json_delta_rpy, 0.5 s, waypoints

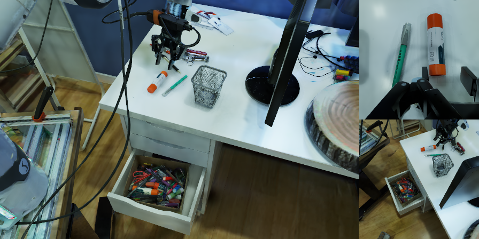R 375 487 53, -29 -43 -86, -83 56 0, 49. Camera 362 -338 748, 5 63 -78, 100 -9 0

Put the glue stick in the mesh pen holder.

{"arm": {"position": {"x": -9.1, "y": -21.1, "z": -47.0}, "rotation": {"roll": 0.9, "pitch": -0.7, "yaw": 0.4}}}
